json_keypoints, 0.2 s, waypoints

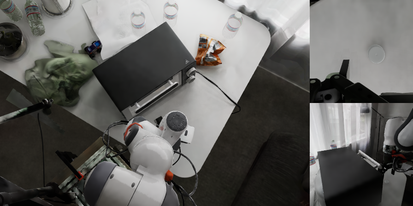R 282 107 55, -10 2 -99, 23 97 0, 87. Camera 165 34 1488, 13 14 -98, 73 -69 0
{"arm": {"points": [293.7, 104.9, 174.2, 269.5, 55.0, 55.0, 293.7, 159.3, 54.6]}}

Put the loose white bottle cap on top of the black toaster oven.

{"arm": {"points": [292.5, 102.1, 161.5, 268.4, 52.2, 42.3, 292.4, 156.6, 41.9]}}
